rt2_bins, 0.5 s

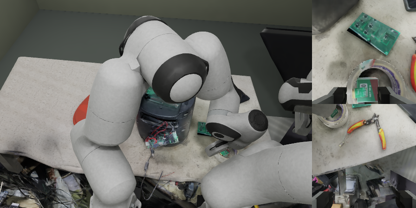R 324 -442 181, 0 0 -100, 98 -20 0, 77. L 246 -200 72, 24 15 -96, 53 -85 0, 36. Camera -315 5 971, 64 8 -77, 12 -99 0

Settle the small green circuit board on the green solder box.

0 128 128 128 128 128 128 0 122 130 125 128 127 142 136
